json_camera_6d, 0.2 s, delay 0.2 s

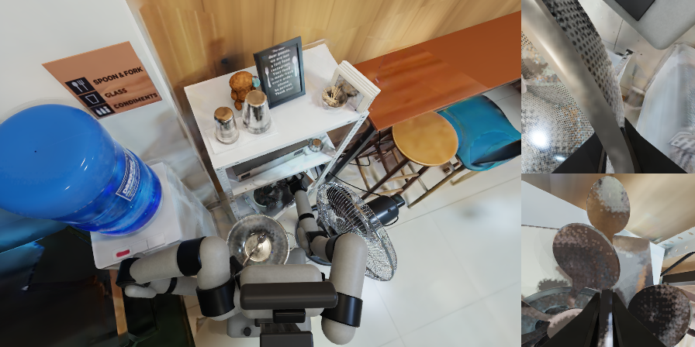R 131 -42 1372, -22 -35 91, 73 -68 -8, 10. L -112 393 1160, 19 0 98, -75 65 14, 11. Camera 680, 1 -36 -93
{"right": {"position": [0.131, -0.042, 1.372], "rotation": [-0.647, -0.647, -0.403, 0.729, -0.679, -0.081], "gripper": 0.010}, "left": {"position": [-0.112, 0.393, 1.160], "rotation": [0.639, 0.760, -0.121, -0.746, 0.650, 0.141], "gripper": 0.011}}

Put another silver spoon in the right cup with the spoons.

{"right": {"position": [0.129, -0.047, 1.366], "rotation": [-0.631, -0.634, -0.447, 0.736, -0.672, -0.085], "gripper": 0.000}, "left": {"position": [-0.112, 0.393, 1.160], "rotation": [0.639, 0.760, -0.121, -0.747, 0.650, 0.141], "gripper": 0.000}}
